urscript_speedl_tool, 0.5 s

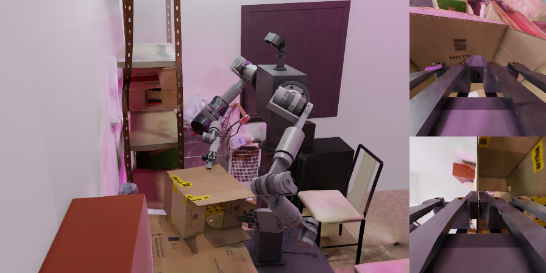R 20 774 1646, -15 5 -99, -13 99 7, 2. L 164 908 1407, -71 33 62, 20 94 -27, 0. Camera 1060, 0 34 94, 100 0 0

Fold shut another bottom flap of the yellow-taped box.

speedl(in_tool([0.000, 0.000, 0.000, 0.00, 0.00, 0.00]), a=5) # right
rq_move(255) # right
speedl(in_tool([0.041, 0.174, -0.107, 0.00, 0.00, 0.00]), a=5) # left
rq_move(255) # left
